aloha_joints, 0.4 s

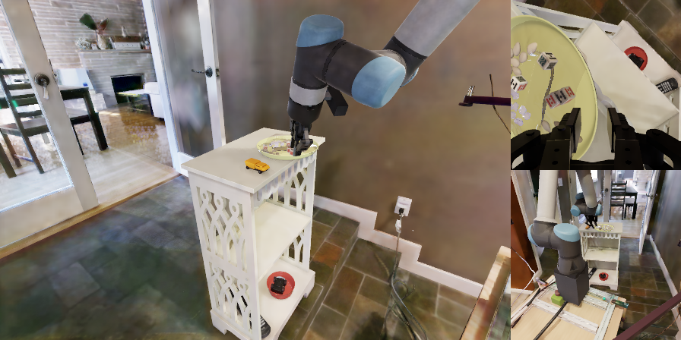R joints -176 -66 123 -168 -105 124, 559 108 55, 37 -24 -90, -75 49 -44, 24. Camera 148 585 278, 70 -57 -42, -64 -76 -4
[-3.071, -1.156, 2.148, -2.932, -1.839, 2.167, 0.28]

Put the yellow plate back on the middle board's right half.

[-3.081, -1.131, 2.148, -2.959, -1.833, 2.159, 0.28]
